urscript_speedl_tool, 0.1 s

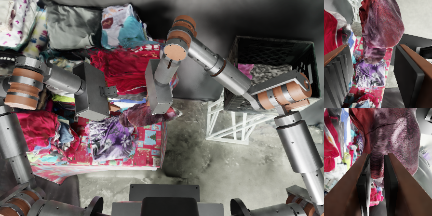R -40 730 307, -25 97 -4, 18 0 -98, 10. L -153 679 282, 43 90 8, 20 0 -98, 36. Camera 1268, 0 93 36, 100 0 0

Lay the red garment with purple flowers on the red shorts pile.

speedl(in_tool([-0.086, 0.013, 0.038, -0.07, -0.02, -0.05]), a=5) # right
rq_move(255) # right
speedl(in_tool([0.000, 0.000, 0.000, 0.00, 0.00, 0.00]), a=5) # left
rq_move(126) # left
